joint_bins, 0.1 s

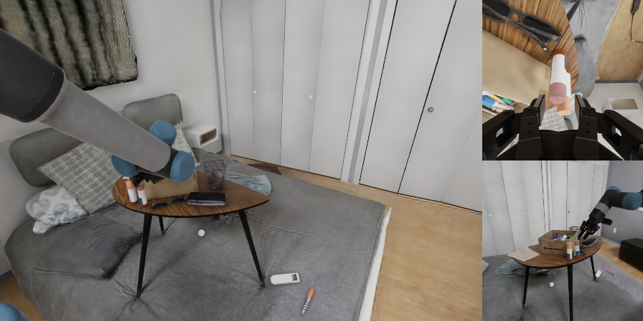R joints -199 -72 115 -140 -51 100, 609 93 129, 31 56 -77, -89 46 -3, 37. Camera -145 -395 572, 90 14 -41, 14 -99 -2

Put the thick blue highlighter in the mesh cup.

132 126 125 133 118 123 111
